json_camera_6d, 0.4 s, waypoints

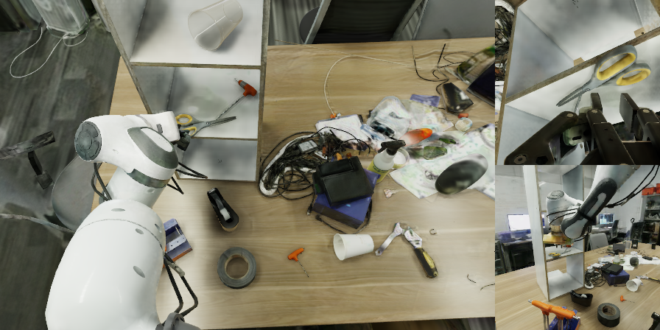R -180 -93 899, 28 -14 95, -82 -55 16, 26. Camera 1155, 0 -46 -89
{"arm": {"position": [-0.180, -0.093, 0.899], "rotation": [-0.494, 0.825, 0.274, -0.822, -0.546, 0.163], "gripper": 0.026}}

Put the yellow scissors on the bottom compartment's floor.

{"arm": {"position": [-0.161, -0.090, 0.968], "rotation": [-0.561, 0.775, 0.290, -0.753, -0.623, 0.211], "gripper": 0.026}}
